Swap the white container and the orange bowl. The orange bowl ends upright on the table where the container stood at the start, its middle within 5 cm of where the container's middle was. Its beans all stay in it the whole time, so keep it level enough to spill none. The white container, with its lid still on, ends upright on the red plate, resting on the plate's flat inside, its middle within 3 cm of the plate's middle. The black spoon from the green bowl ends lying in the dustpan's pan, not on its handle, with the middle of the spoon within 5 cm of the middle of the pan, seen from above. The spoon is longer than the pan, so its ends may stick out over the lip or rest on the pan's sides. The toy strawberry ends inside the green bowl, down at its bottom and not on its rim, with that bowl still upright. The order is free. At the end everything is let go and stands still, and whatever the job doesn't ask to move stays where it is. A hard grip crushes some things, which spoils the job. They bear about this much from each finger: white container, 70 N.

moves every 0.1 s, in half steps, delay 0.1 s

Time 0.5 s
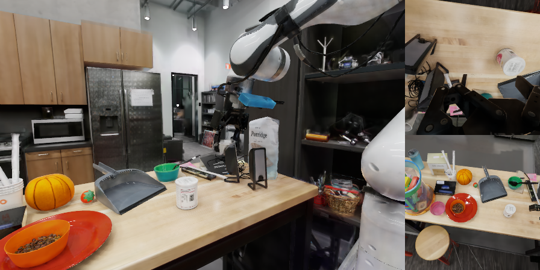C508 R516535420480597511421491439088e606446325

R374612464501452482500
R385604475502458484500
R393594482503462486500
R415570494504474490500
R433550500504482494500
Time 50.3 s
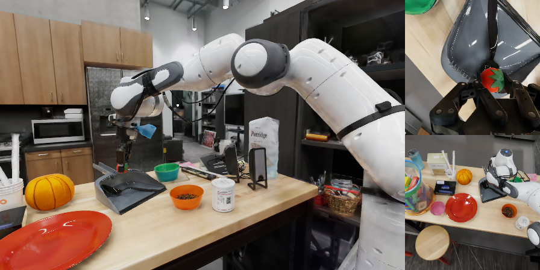C508 R423561441483598502507503400043e537480380

R617502607492530490490
R613504609491528493490
R609504608491526493490
R598504600490522496490
R586504592490518498490
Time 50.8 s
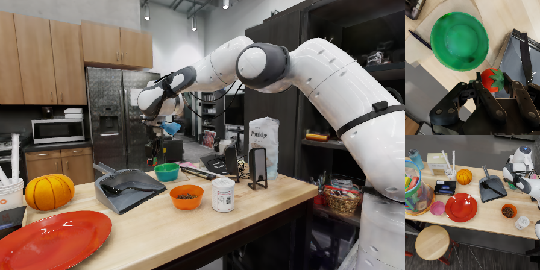C508 R446563466489599505488504401043e543478386

R558502567491510499490
R535500546491504499490
R507500521492498501490
R491500504490496502490
R483500496491494504490
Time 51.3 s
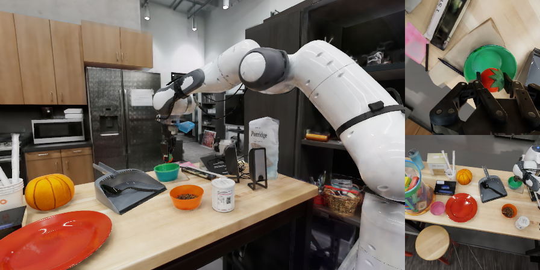C508 R459563479492599506479504402043e547479390

R484500494493494503490
R484498494493494503490
R485498495493494503490
R486498497493496503490
R487496501
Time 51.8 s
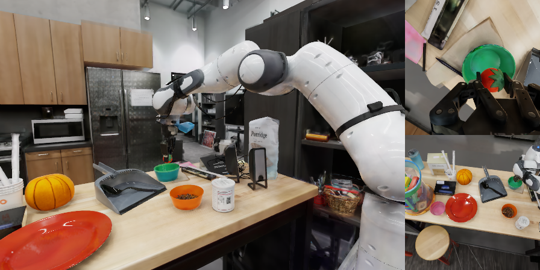C508 R458564478491600503480501402043e546480391

R490496502
R494496502
hold
hold
R504498500
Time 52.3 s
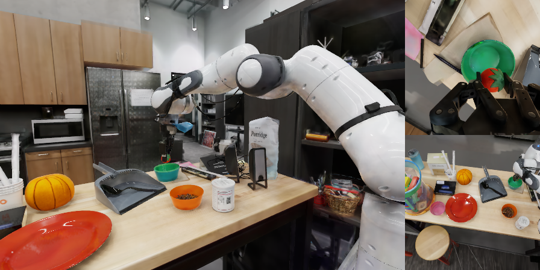C508 R456563478490600501481500402043e546482392

R504500500
R504500498
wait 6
R502516499
R500530500
R500552500
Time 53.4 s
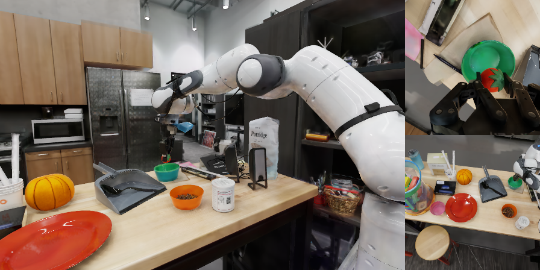C508 R457564478490600501481499402043e546482392

R497568503
R496572506
R496570506
R496554506
R496538506505500502490
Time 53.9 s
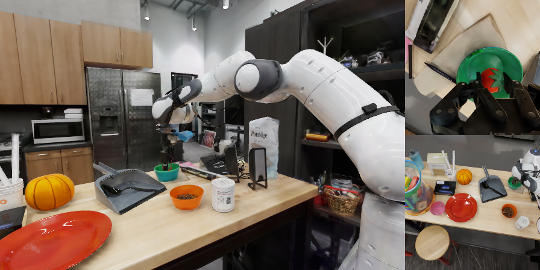C508 R457575477492600499481498402043e545485393

R496520506506498504490
R494508507506498504490
R494504507505500502490
R496502506
R496502506505500502514
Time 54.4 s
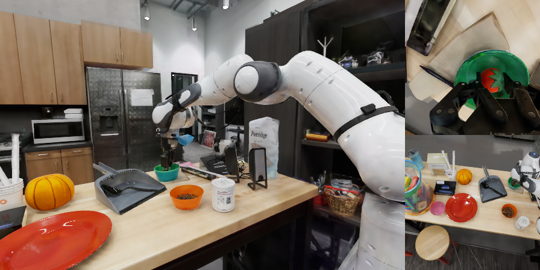C508 R457579477491600500481498402043e544486394

R496502506505500502513
R498502505505500502513
R499500503503500501507
hold
hold
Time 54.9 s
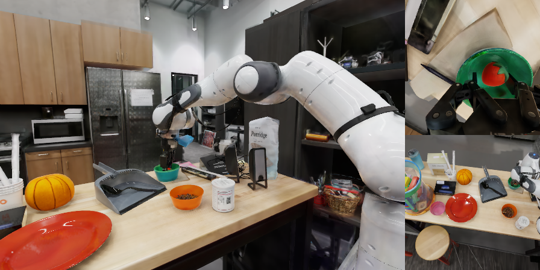C508 R457579478490599501481499402056e544486394

R502496499
R504496498
R504496498
R504498498
hold
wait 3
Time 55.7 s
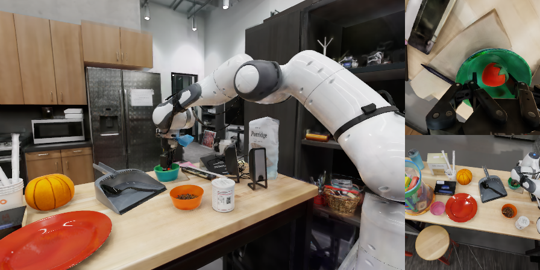C508 R457579478490599501481499402056e545485393

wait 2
R503476501
R504454500
R516426491500502500500
R528406479499504498500
R562408441497514497509
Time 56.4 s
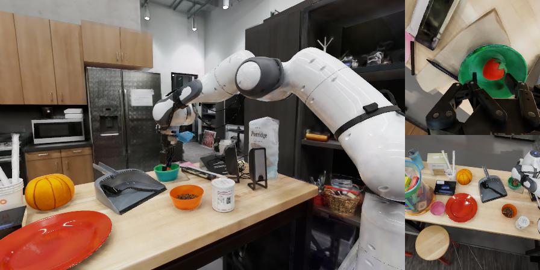C508 R457573479488599503481501402056e546482391

R589418408497522497509
R616440373495532498514
R628456355496536500507
R635474341496538502513
R637484336497538503507
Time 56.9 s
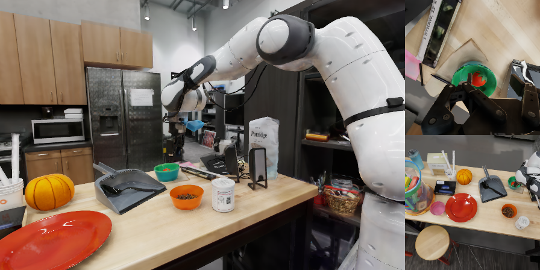C508 R471560465490599505469501405073e557463379

R636492334498540505510
R633494338500540504505
R630496341500538506507
R626496345500536506500
R623496348500536506500
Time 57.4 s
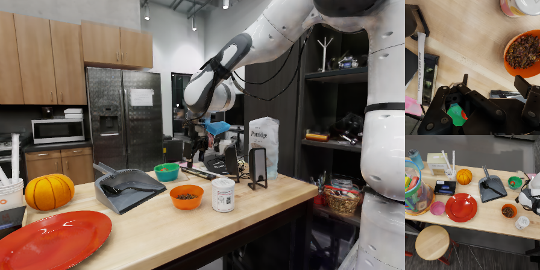C508 R494560437492599506450501414086e576447356

R620494352500534506500
R607492364503530507500
R597490375503524507500
R570488403503518507500
R548486428503514507500
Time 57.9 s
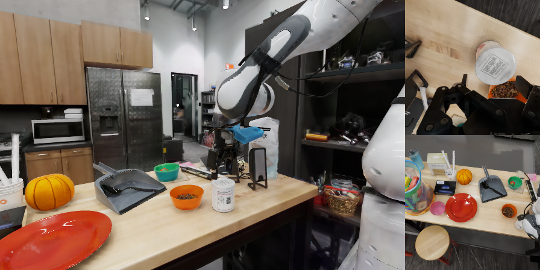C508 R516562412493599508437501423087e596444334

R520484461503510507500
R500484480500508506500
R489486494500506504500
R480488500500506504500
R479488502497506503500
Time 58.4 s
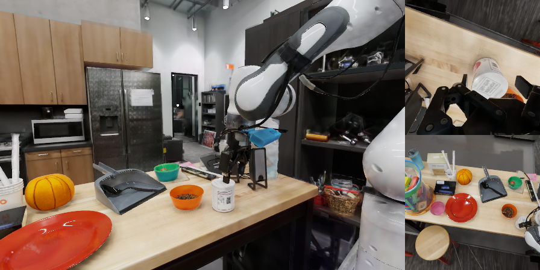C508 R523561405491599510435502424087e606446324

R479488502497506503500
R480488504
R484490504
R489494505
R494498502
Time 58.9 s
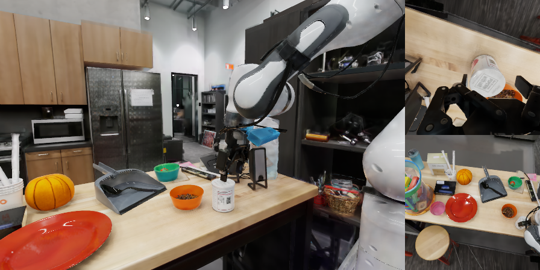C508 R521560405489599510433500426087e606446324

hold
hold
R502504499
hold
hold
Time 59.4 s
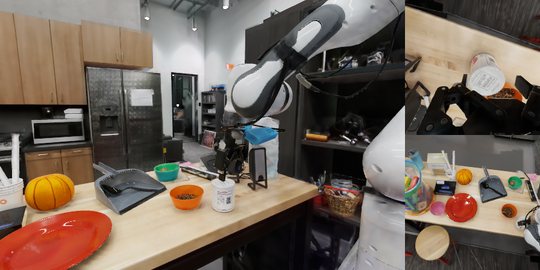C508 R520560405489599509433500426087e605446325

hold
hold
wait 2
R503516501
R503532501
R498556505
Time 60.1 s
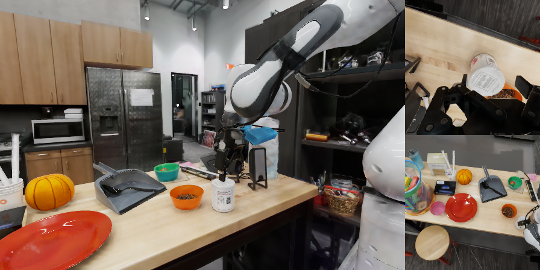C508 R521560405490599508433500426087e604446326

R492576512
R483578520
R474572526
R471552529
R469532530
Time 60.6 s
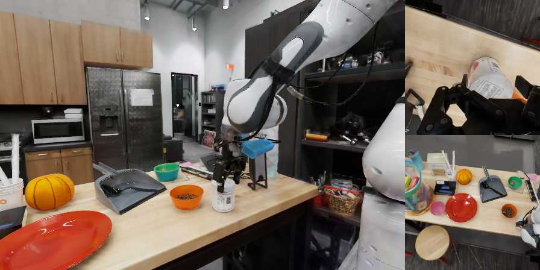C508 R519571407491599507433499426087e597444333

R476516525
R483506520
R489504515505500502500
R494502511505500502500
R496502510505500502500
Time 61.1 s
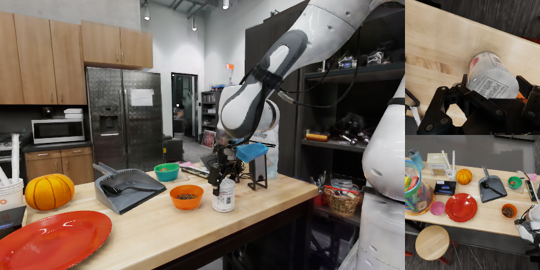C508 R516573409491599507433499426087e592443338

R498502510505500502500
R499504509
R502504506
R503504503
R504502500
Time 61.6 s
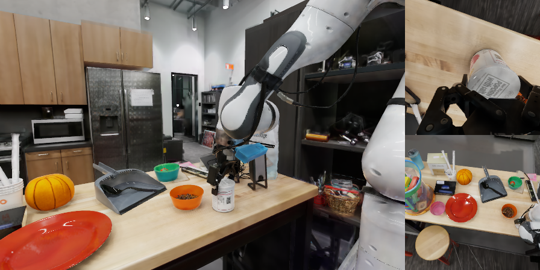C508 R515573410490599508432499426087e591443338

R504500498
R504500498
R504500498
R504500498
hold
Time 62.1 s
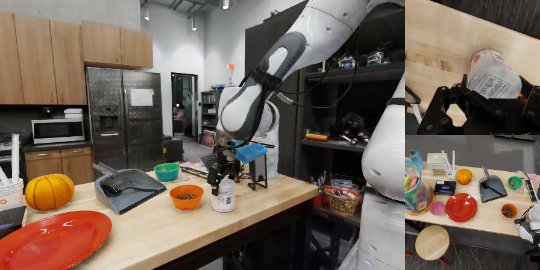C508 R515574410490599509433500426087e591443338

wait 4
R502496499501500502460
R502496499501500502460
R502498499500500500460
R501498497500500500460
R500498500500500500460
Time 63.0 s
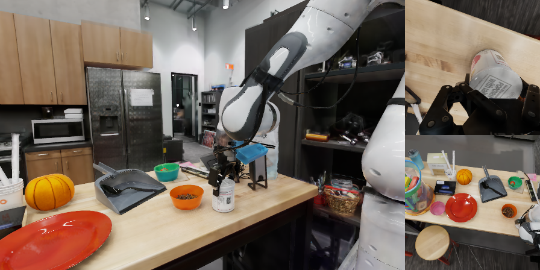C508 R516574410490599509433500426079e591443338

R500498500500500500460
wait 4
R500476500
R500454500
R498424496
R496400495
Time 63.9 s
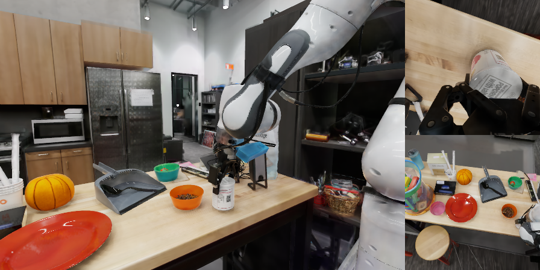C508 R515571410490599510433500426079e593444336

R465398484497492499490
R437408470497486499490
R393438447497478499490
R358464432497472497490
R335488422494470496490
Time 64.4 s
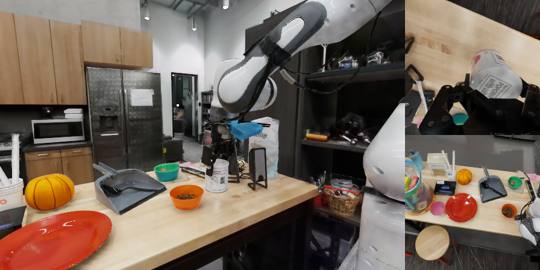C508 R507555407488599512438502422079e598444330

R323506420491468495490
R318520425490468496490
R316528430489470494490
R313534433491470495490
R312536434493470494490
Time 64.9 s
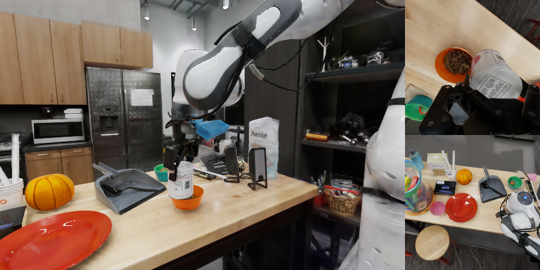C508 R479553391486599509455502411079e587444338

R311540432493472494490
R310542430493472494490
R310544430493474494490
R312544429493474494490
R312544429493476494490
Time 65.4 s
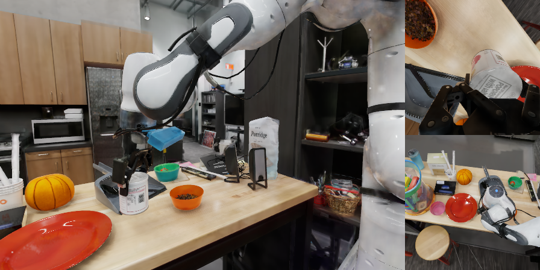C508 R448557378485599507473502404079e566449349

R312544429493476494490
R322542434493482494490
R335542437495484493490
R367536452495490493490
R396532464497494493490
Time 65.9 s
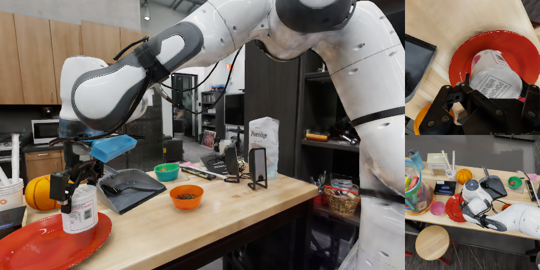C508 R418561365484599503487501401079e544462356

R431526481498498494490
R457520490498500494490
R476518495498500494490
R485516495500500494490
R491516493500500494490
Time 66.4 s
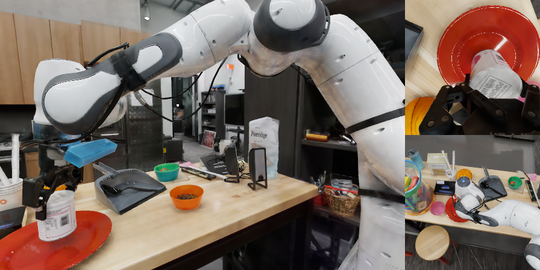C508 R410563363484599502487500401079e536468357

R492518490500500494490
R490518491
R491514495
R493508499
hold
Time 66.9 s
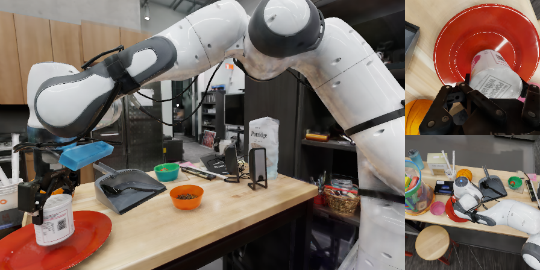C508 R409565362487599502487500401079e534470357

R501496502
R503494501
R504496500
R506498500
R506498500
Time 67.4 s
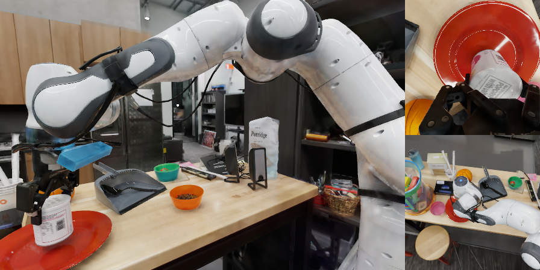C508 R408565362487599502487500401079e533472357

R506498500
R506498500
R506498500
R506498500
R498510501
R492520501
R492532501
R492544501
R491546499
R491542499
R488530498
R487520499
